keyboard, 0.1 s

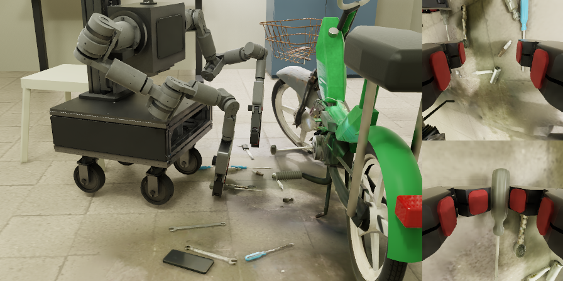R 33 927 1874, -10 95 29, 20 -27 94, 3. L 210 787 2121, -9 89 -45, 18 46 87, 106. Camera 945, 0 34 94, 100 0 0

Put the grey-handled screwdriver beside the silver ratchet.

R> r1 x3 L> x1
